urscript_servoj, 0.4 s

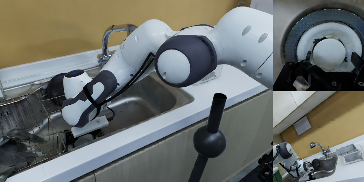R joints 21 70 4 -69 -4 140 26, 667 300 76, -1 3 -100, 2 100 3, 87. Camera -5 475 759, 71 -47 -53, -55 -83 0
servoj([0.3642, 1.2139, 0.0709, -1.2118, -0.0643, 2.4448, 0.4530])
rq_move(2)

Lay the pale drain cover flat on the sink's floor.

servoj([0.3811, 1.2220, 0.0529, -1.1976, -0.0843, 2.4209, 0.4869])
rq_move(1)
